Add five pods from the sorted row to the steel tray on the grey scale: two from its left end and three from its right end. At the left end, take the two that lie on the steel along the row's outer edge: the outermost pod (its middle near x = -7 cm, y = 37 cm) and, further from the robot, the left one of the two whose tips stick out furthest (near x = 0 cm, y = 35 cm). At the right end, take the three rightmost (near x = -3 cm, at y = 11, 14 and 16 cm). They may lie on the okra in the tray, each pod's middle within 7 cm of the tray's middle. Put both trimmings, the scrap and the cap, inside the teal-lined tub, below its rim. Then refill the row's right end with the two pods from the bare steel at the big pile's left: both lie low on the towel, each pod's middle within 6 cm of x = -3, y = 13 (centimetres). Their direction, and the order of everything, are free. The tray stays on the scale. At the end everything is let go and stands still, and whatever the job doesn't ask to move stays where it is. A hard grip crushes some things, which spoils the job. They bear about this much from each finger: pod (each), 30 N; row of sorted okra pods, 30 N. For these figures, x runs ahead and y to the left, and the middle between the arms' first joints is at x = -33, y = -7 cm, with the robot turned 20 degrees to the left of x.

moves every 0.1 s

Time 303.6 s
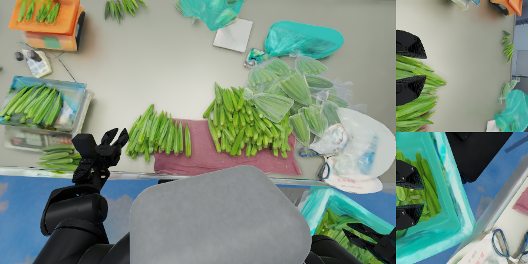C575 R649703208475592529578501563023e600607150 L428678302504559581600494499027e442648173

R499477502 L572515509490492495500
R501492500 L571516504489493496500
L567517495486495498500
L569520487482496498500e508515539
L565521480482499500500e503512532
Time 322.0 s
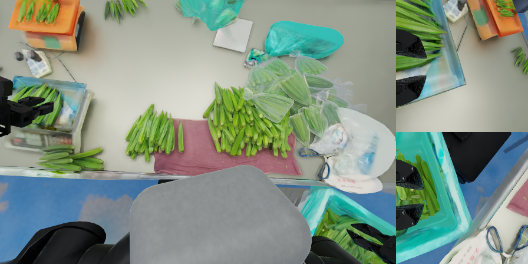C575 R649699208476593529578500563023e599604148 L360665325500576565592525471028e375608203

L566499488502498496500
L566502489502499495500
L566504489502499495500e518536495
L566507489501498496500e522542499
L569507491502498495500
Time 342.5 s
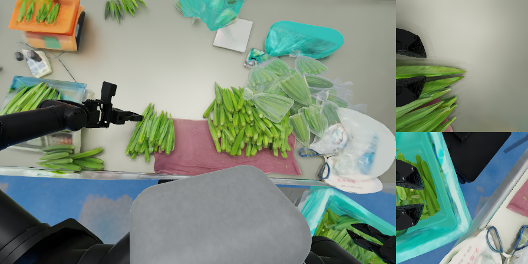C575 R649699208476593529578500563023e599604148 L432711327543585531587470461030e388587260

L503504498502500506500
L502504498501501504500
L501504498500501503481
L500503498500500502481
L498503498500500501485
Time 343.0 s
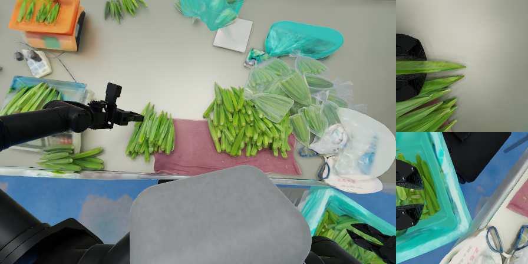C575 R649699208476593529578500563023e599604148 L433712328538586533589476460020e388586260

L500502498500500500492
L499502498499500500492
L499501497499500500492
L499501497
L499501498
L499501498
L499501498
L499501498
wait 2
L498500502
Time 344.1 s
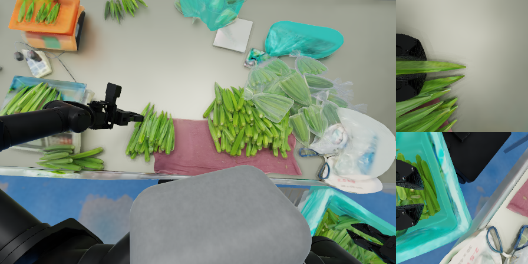C575 R649699208476593529578500563023e599604148 L433712327539586532588475460020e388586260

L497499506
L492490510
L486481515
L478465518504500502490
L472456517505500504490
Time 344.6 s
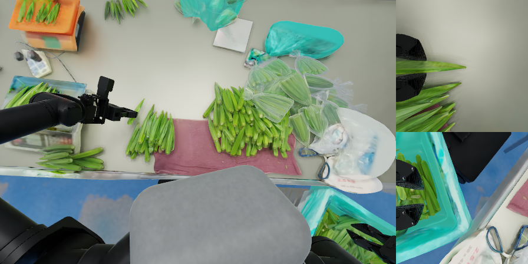C575 R649699208476593529578500563023e599604148 L425704330536588532589478460020e386582257

L466451514505498505490
L462448513506498506490
L457450509507499507490
L454453506507499507490
L451456502506498507490
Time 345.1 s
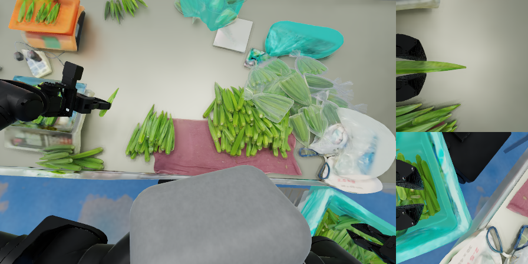C575 R649699208476593529578500563023e599604148 L402683332523589538591494460020e377577240

L449457501507498506490
L448460499507499506490
L447464497507499506490
L446468498507499506490
L447472499508498505490
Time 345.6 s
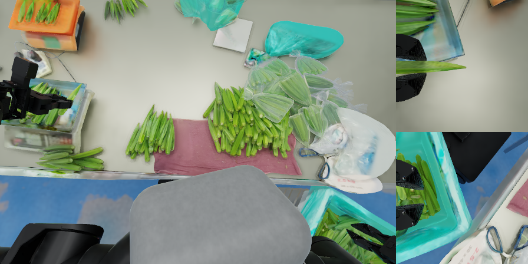C575 R649699208476593529578500563023e599604148 L371668328509589546591511461020e372591222

L444476499508498506490
L442482498507498506490
L442490500506499507490
L443495501505499507490
L450505504504499506490
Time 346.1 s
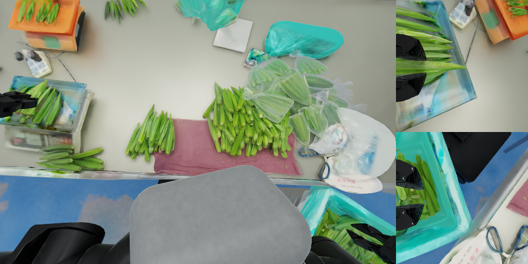C575 R649699208476593529578500563023e599604148 L342663328497584554590526464020e372597216

L455512508504499505490
L470517507502499503490
L480517504
L491512504
L493508502
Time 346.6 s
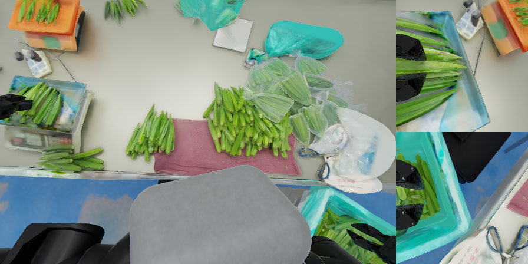C575 R649699208476593529578500563023e599604148 L330672330494583556589530466020e372592221

L498502503501501501514
L498497504501501501508
L500495505502501500505
L499495504
L501495504
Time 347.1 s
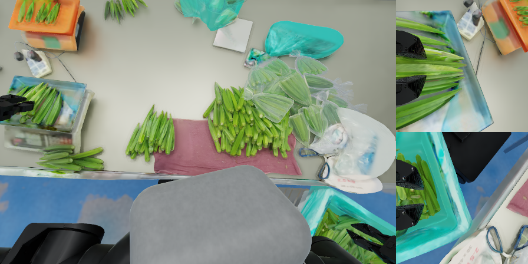C575 R649699208476593529578500563023e599604148 L330673330493582556589531465027e372592222

L501495504
L501497503
L501498502
hold
hold
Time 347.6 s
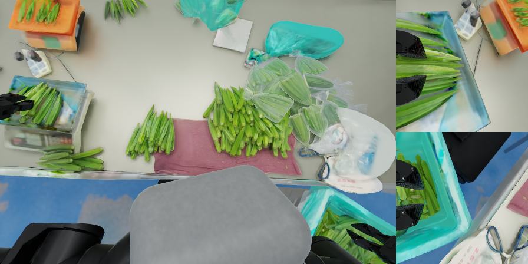C575 R649699208476593529578500563023e599604148 L330672330494582557589531465027e372592221

hold
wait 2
L500494498
L501488496
L517484495500498498500
L531483492500497496500
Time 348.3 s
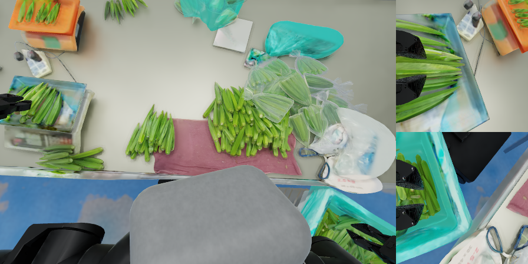C575 R649699208476593529578500563023e599604148 L333668327493583555590529467027e372596217

L548484494501497494500
L557489494501496493500
L565494499501496492500
L567497503501496491500
L568500507500496492500
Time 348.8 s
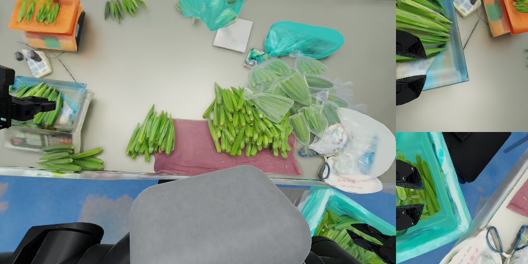C575 R649699208476593529578500563023e599604148 L363664325499584555596517476027e375606214

L567503509500496492500
L568504512500496492500
L569505514500496491500
L572504517501496491500
L572504518501496491500
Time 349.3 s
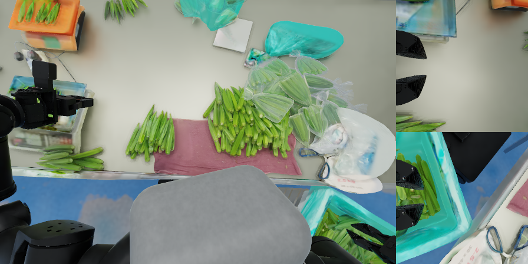C575 R649699208476593529578500563023e599604148 L396667329505584554599504485027e383623226

L569508516500495491500
L574511515499495490500
L576512515499495489500e510508514
L570514513498495490500e506503510
L563516509498496494500
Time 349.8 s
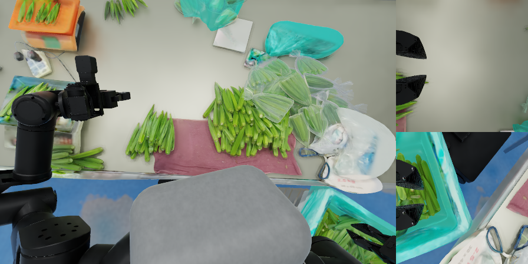C575 R649699208476593529578500563023e599604148 L430672337512583554599488497027e393632236

L570516511499496492500
L572515511499496491500
L570514512499496491500
L569515512499496491500
L568516512498496491500
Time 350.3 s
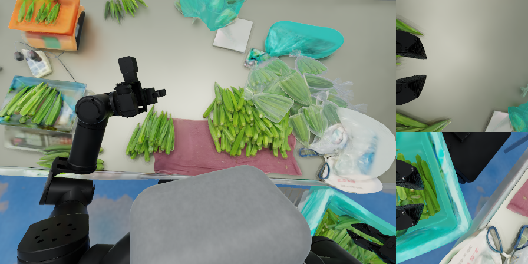C575 R649699208476593529578500563023e599604148 L464679343519582555596474506027e413644243

L568517511498496491500
L568516512499495491500
L569517511499495491500
L569518511498496491500
L567521511498496491500e535502511
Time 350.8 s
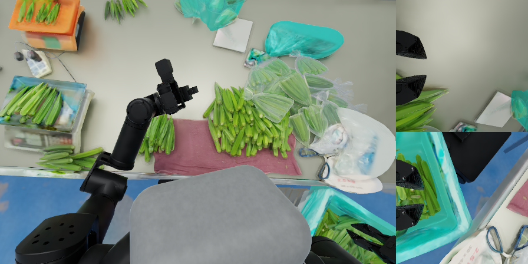C575 R649699208476593529578500563023e599604148 L497688350526579556590459516027e435650247

L565522511499495492500e532499511
L557527509499495493500
L554529507498496492500
L534526502498497494500
L519520499499497495500e503498503
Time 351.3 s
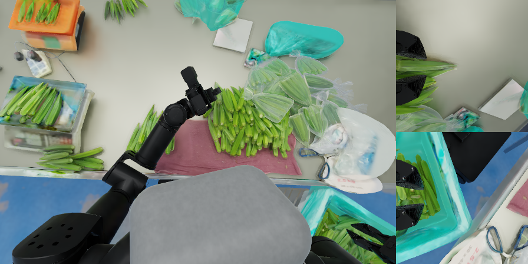C575 R649699208476593529578500563023e599604148 L522699354532576557582447524027e449649250

L506512499499498498500e495498503
L500507497
hold
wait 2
L502507503500499500500
L504513506
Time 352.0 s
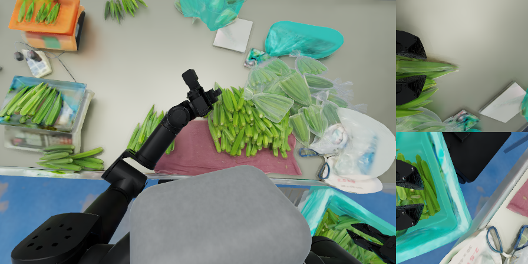C575 R649699208476593529578500563023e599604148 L522703355532576557581447525027e449648251

L507516508499498500500
L507515510e505491514
L507512509500499500500e501490515
L502512508
L502509505
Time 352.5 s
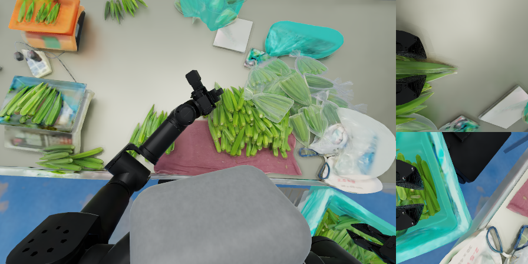C575 R649699208476593529578500563023e599604148 L525710359531576557581447527027e451645256

L503505503
L503502502500499500485e496494508
L501501501500499500485e493494508
L498501501501501502489
L499501501500500500492
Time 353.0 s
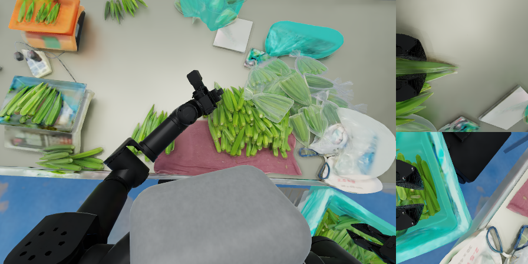C575 R649699208476593529578500563023e599604148 L526711359530576558580447527020e451643259

L500501501500500500492
L499501500500500500492
hold
hold
L498495499
L495490499
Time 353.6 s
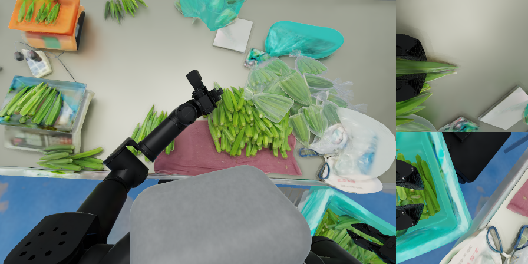C575 R649699208476593529578500563023e599604148 L525710359530576558581447527020e449643258

L487484490501501503490
L480480481501502506490
L473480467502505510490e460506487
L469481458503506514490e456505483
L466488449504507517490
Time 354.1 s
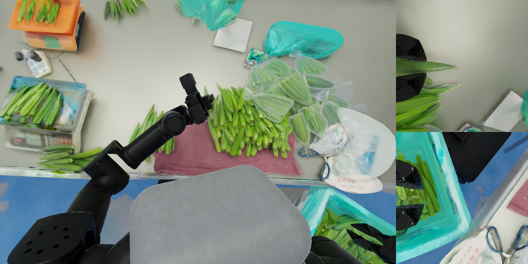C575 R649699208476593529578500563023e599604148 L511700345518579559590463521020e433646252

L467492444504508517490
L466498442503508518490
L466501442503508518490
L470506443503508517490e475505466
L471510445502507517490e480506463
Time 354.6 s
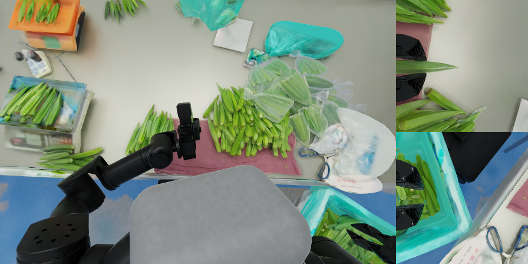C575 R649699208476593529578500563023e599604148 L492700317500577564600494507020e416647239

L476515451501505513490
L479516459501505511490
L487519471500504508490
L494519484500502504490e500505481
L497516493e504506483
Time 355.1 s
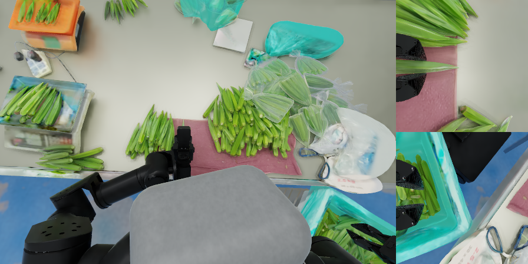C575 R649699208476593529578500563023e599604148 L484708303492575566600509501020e411649228

L499513495
L500506499500500500514
L501502500500500499511
L501500500500500499508
hold
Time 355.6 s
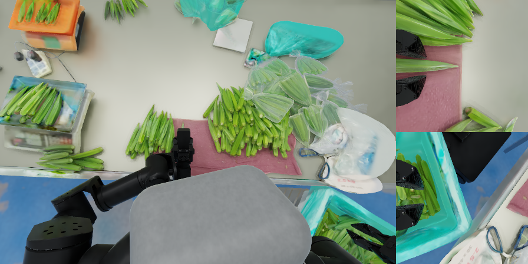C575 R649699208476593529578500563023e599604148 L484711302493575565600509501029e412649226

hold
hold
L500494498
L501488496
L508480506498505498500
L514475516496510497500
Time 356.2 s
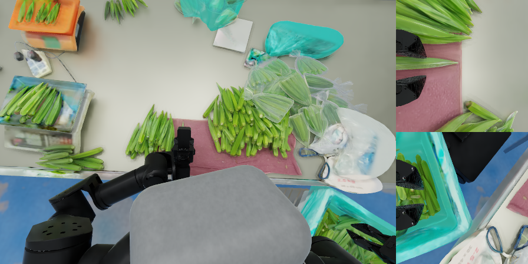C575 R649699208476593529578500563023e599604148 L486706302497578563600507496029e411648229

L519471536496514495500e502493529
L525475545495518493500e507491537
L527479552495518492500
L529484554494519493500
L530495548493520494500
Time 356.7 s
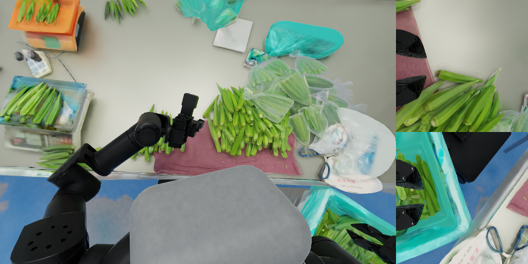C575 R649699208476593529578500563023e599604148 L502698322528584547592491461029e415641249

L529504542493519493500
L518512524495515495500
L508513511496512497500
L503510501497507499500
L500502502e505501501
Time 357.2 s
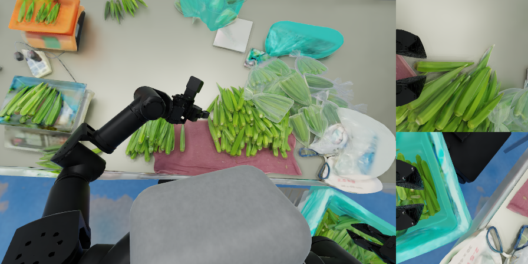C575 R649699208476593529578500563023e599604148 L509702331543584533580481444029e420634262

Le504504499
L502500499
hold
hold
L503505502
L505510505500499500500
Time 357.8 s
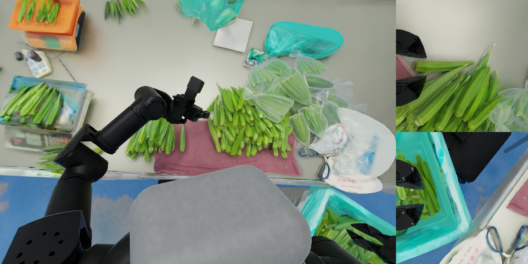C575 R649699208476593529578500563023e599604148 L510704331543584533580481444029e422635262

L508513507
L509515508500498500500
L508514506
L507512504
L505510504
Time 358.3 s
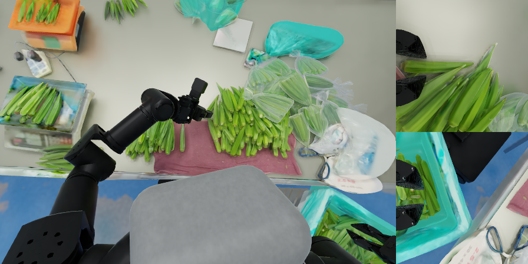C575 R649699208476593529578500563023e599604148 L514710334542584534582481445029e427636263

L505508504
L504505503
L503503502
L501502502500499500485
L501501501500499500485
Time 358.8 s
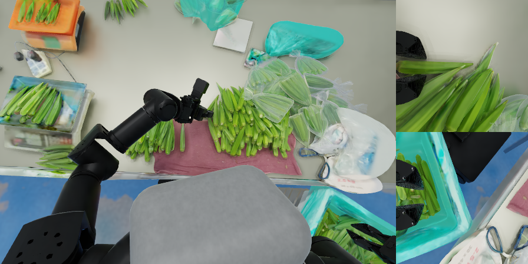C575 R649699208476593529578500563023e599604148 L515713335542584534582481446024e429636264

L501500500500500500488
L501500500500500500492
L501500500500500500492
L501500500500500500492
hold
L497500501
L493499502
L485497502
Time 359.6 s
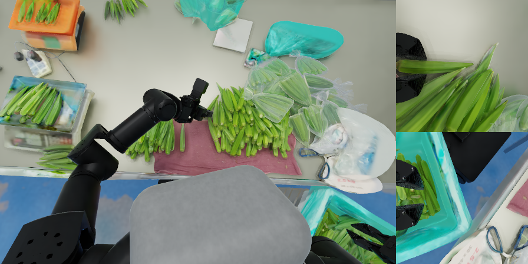C575 R649699208476593529578500563023e599604148 L514712335542584534582481446022e428636263

L480494503
L478489495501497501490
L478485486501494502490
L480485471501490504490
L482484464502486506490
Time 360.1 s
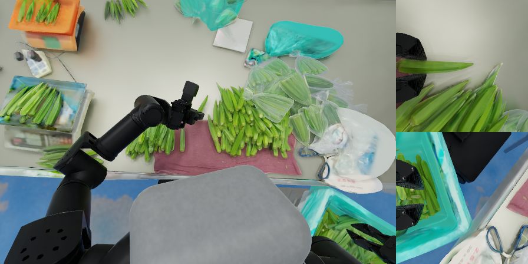C575 R649699208476593529578500563023e599604148 L502706329532586540589487457022e420639255

L488488454503484507490e498530454
L489491450503482507490e505532449
L496495444502481506490
L496497445503481507490
L500504448502484506490
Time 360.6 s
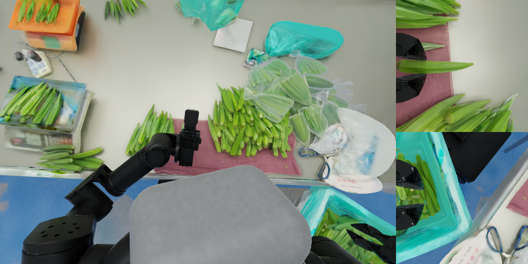C575 R649699208476593529578500563023e599604148 L494703305501585553599505490022e422652232

L503510453501486505490
L503515469500492503490e517511465
L504518480499496500490
L498514493
L501512494
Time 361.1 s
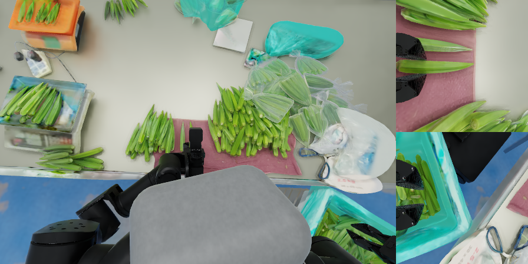C575 R649699208476593529578500563023e599604148 L494710294491584554600509502022e428657219

L500506498500500500514e505502490
L499503499500501500508e506502490
L500501500499500499506
hold
hold
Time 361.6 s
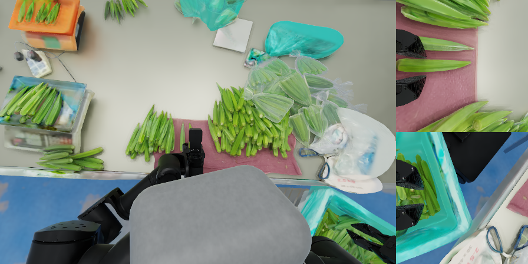C575 R649699208476593529578500563023e599604148 L494711294492584553600508501029e429657216

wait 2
L500493498
L500486496
L493470502503501499500
L486457506504503498500e501501485
L470453515506504497500e489497485
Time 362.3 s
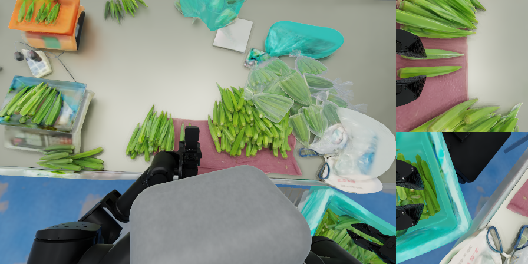C575 R649699208476593529578500563023e599604148 L491698294496583556600507497029e427656214

L459454518507502494500e468491495
L443459524509504497500
L439464524509505497500
L445472521507503499500
L456479516505502500500e467479492
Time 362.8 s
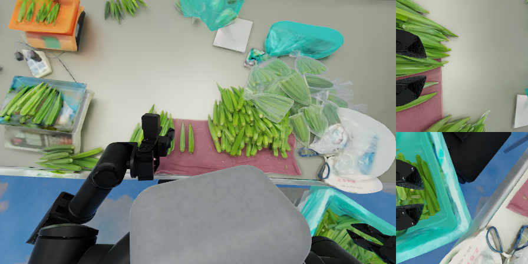C575 R649699208476593529578500563023e599604148 L467680304507576565599499489029e405647212

L477489508503501500500e486490493
L490496503
hold
hold
hold
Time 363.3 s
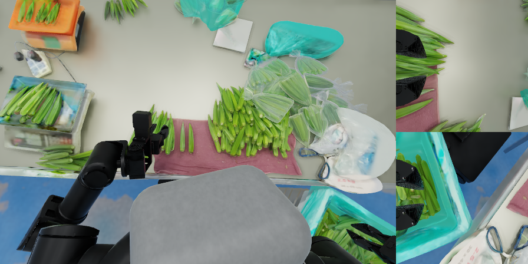C575 R649699208476593529578500563023e599604148 L463678306507574566599500489029e402645210

hold
hold
hold
hold
hold
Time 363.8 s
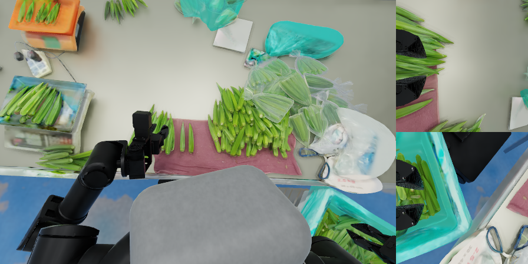C575 R649699208476593529578500563023e599604148 L463678306507574566599500489029e402645210

hold
hold
hold
hold
hold
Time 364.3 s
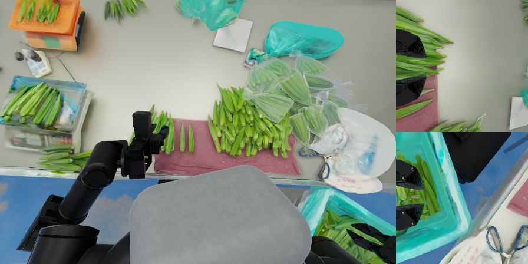C575 R649699208476593529578500563023e599604148 L463678306507574566599500489029e402645210

done
